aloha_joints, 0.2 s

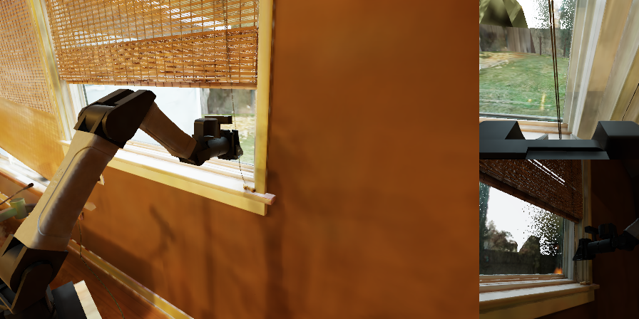R joints 15 130 87 39 0 -4, 631 160 132, 97 25 -7, 26 -96 7, 34. Camera 44 -451 398, 66 67 -32, 71 -70 0
[0.253, 2.273, 1.525, 0.673, 0.000, -0.076, 0.45]

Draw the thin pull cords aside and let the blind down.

[0.258, 2.315, 1.571, 0.629, 0.014, -0.091, 0.47]
